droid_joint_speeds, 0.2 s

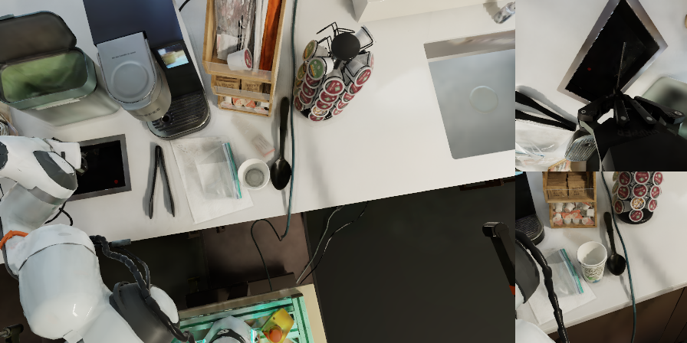R joints 26 29 2 -99 -11 137 90, 632 316 71, 18 -1 -98, 81 56 14, 2. Camera 355 -159 1028, 13 -3 -99, -20 -98 0

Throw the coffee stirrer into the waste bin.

[0.00, 0.00, 0.00, 0.00, 0.00, 0.01, 0.00, 1.00]
